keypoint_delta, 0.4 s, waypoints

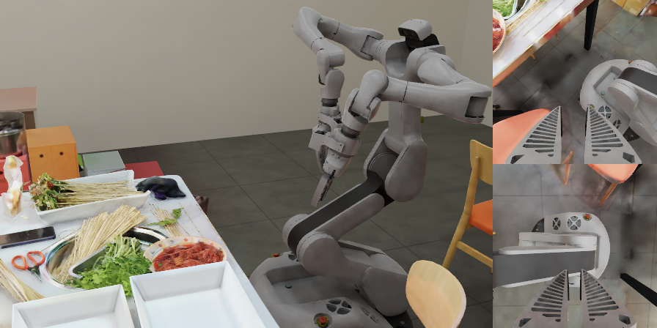R 291 714 1906, 0 100 0, -94 0 -34, 21. L 223 695 1586, -31 94 16, 47 0 88, 44. Base. Camera 831, 0 34 94, 100 0 0

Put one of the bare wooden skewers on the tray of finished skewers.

R500500500495500498504500502 L500500500502500505497501497 B520504500
